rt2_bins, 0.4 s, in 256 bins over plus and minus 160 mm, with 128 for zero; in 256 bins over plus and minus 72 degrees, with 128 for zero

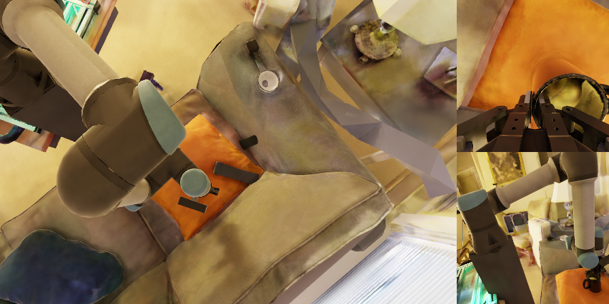R 474 197 228, 0 0 -100, -83 -56 0, 6. Camera 571 236 1350, -13 10 -99, 61 79 0

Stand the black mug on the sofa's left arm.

0 130 139 173 128 128 124 254
